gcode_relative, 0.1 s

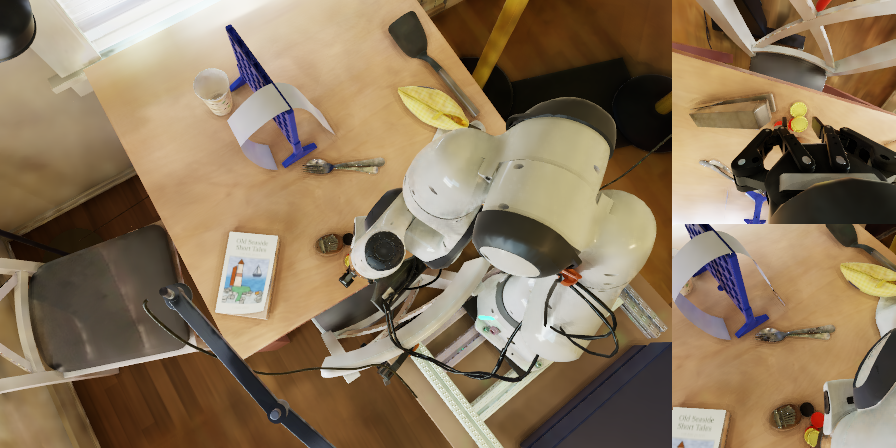R 280 216 35, 12 2 -99, -17 99 0, 49. Camera 161 366 1236, 19 -13 -97, -60 -80 -1

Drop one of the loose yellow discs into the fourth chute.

G91 G1 X0.3 Y0.2 Z-0.4 A0.0 B0.0 C0.0 S47.9
